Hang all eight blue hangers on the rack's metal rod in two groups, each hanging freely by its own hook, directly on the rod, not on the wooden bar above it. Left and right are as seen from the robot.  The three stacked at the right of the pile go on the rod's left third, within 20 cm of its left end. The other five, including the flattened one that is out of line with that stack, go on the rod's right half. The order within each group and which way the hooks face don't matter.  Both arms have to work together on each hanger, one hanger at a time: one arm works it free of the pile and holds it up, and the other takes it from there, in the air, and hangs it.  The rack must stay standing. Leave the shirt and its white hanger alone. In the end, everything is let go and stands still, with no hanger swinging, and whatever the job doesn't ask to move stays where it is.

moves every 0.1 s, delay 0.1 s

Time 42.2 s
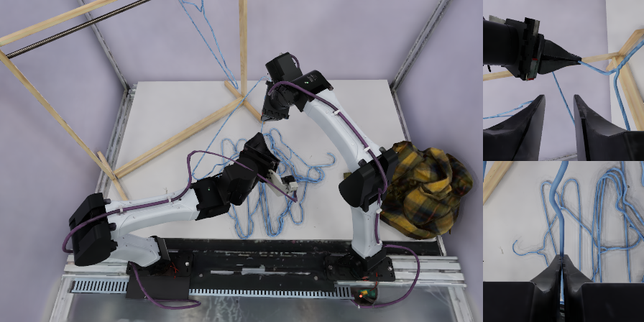C561 R511683391470582549593537494003 L509676361553525581477596485030

R500506501 L504552494501506532500
R500506501 L503549497502505529500
R500506500 L500537499502504522500
R500505500 L501529503502503516500
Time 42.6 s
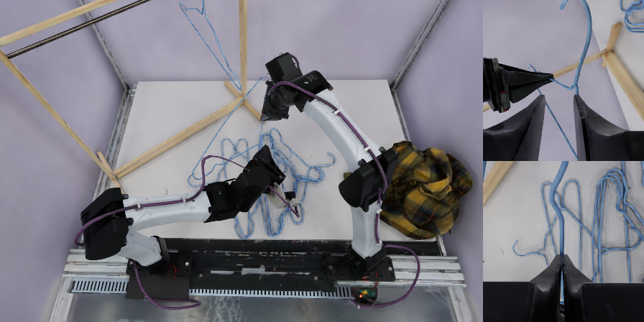C561 R511683391470582549593537494003 L512688360549538578453588487030

R500505500 L501521507502502511500
R500504500 L502518510501502509500
R500503500 L502513507501502506500
R499502500 L502507509501501504500
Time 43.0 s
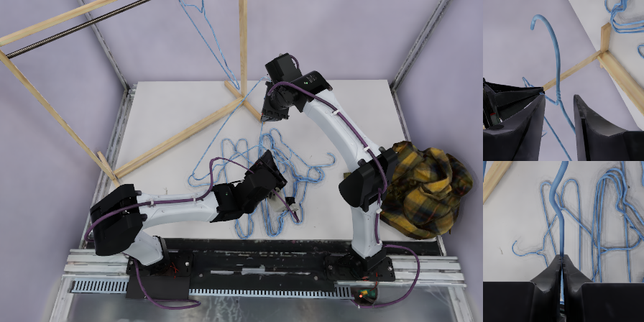C561 R511684391471582549593537494003 L513695361547543577445582488030

L502502510
L504502511
L505500512
R501498500 L506496512503501499500
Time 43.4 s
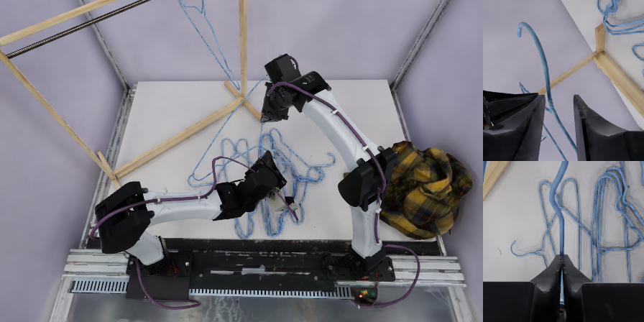C561 R511685391471583548593537494003 L513698363545545577443581487030

R501498500 L507495512503502498500
R501498500 L505494509503501498500
R500498500 L504493507503501498500
R500498500 L503492505502501498500
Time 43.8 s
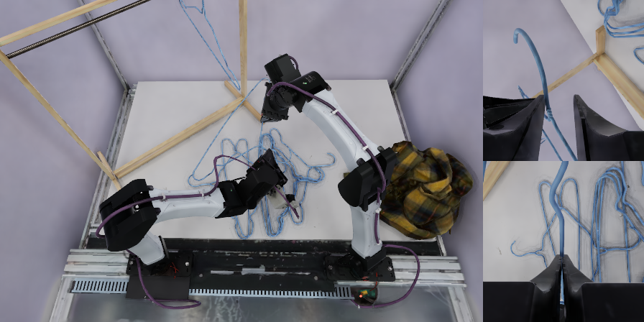C561 R511685391471583548593536494003 L514698365546544577443581487030

R500498500 L503492504
R500498500 L503492504
L502493504
L501493504
